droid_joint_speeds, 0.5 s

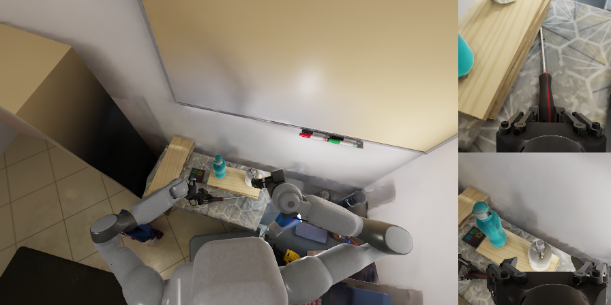R joints 17 14 -35 138 153 -35 79, 417 -204 358, 56 10 -82, 17 -99 0, 89. L joints 3 -47 63 -86 -26 19 41, 419 53 18, -2 -55 -84, -100 4 0, 25. Camera 79 -35 1342, 43 -3 -90, -10 -100 -2

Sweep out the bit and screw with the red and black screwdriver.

[0.00, 0.00, 0.00, 0.00, 0.00, 0.00, 0.00, 0.00, 0.02, 0.07, 0.04, -0.17, 0.05, 0.04, -0.04, 1.00]
